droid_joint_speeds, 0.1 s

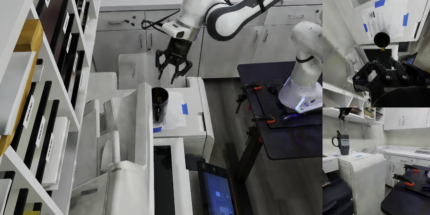R joints 32 1 -27 -119 26 142 -90, 640 105 254, 38 31 -87, -91 29 -29, 44. Camera 746 868 1055, -7 -62 -78, -99 11 0

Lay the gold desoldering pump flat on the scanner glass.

[-0.08, 0.11, 0.00, 0.08, 0.17, -0.16, -0.09, 0.50]
